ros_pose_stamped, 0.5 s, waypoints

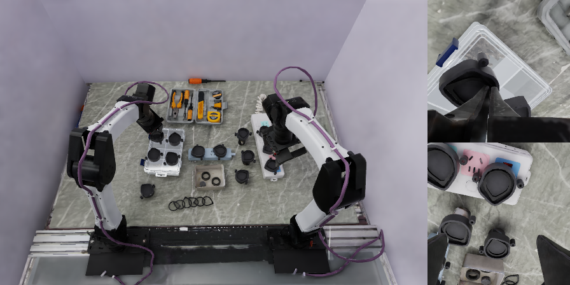R 268 -235 140, 7 -24 -97, -95 -31 1, 88. L 411 198 80, 38 -1 -93, 64 -72 27, 3. Camera -185 -1 953, 52 -2 -85, -2 -100 1
right_pose: {position: {x: 0.2681, y: -0.2345, z: 0.1400}, orientation: {x: 0.805, y: -0.580, z: 0.098, w: 0.080}}
right_gripper: {position: 0.0876}
left_pose: {position: {x: 0.4108, y: 0.1982, z: 0.0796}, orientation: {x: 0.910, y: 0.368, z: 0.177, w: 0.076}}
left_gripper: {position: 0.0028}

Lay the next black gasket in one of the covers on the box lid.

right_pose: {position: {x: 0.2679, y: -0.2345, z: 0.1399}, orientation: {x: 0.805, y: -0.579, z: 0.098, w: 0.080}}
right_gripper: {position: 0.0880}
left_pose: {position: {x: 0.4115, y: 0.1979, z: 0.0826}, orientation: {x: 0.909, y: 0.366, z: 0.180, w: 0.087}}
left_gripper: {position: 0.0000}
